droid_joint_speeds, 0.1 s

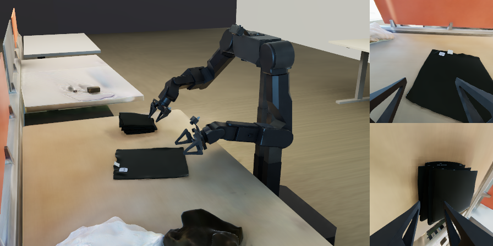R joints -16 45 27 -102 8 51 49, 419 -309 52, 57 -7 -82, 82 2 57, 47. L joints -3 -4 2 106 6 0 -32, 449 229 106, 94 0 -33, 1 -100 3, 99. Camera 985 1751 802, -32 -88 -34, -94 34 0

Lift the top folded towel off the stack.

[0.00, 0.00, 0.01, -0.01, 0.00, 0.01, 0.02, 0.55, 0.00, 0.00, 0.00, 0.00, 0.00, 0.00, 0.00, 0.01]
